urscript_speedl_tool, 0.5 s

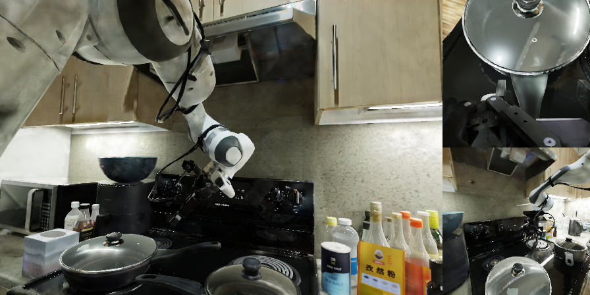R -143 182 689, -66 75 -4, -5 0 100, 79. Camera 351, 0 -7 100, 100 -2 0

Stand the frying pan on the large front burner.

speedl(in_tool([0.001, 0.000, -0.001, 0.00, 0.00, 0.00]), a=5)
rq_move(27)
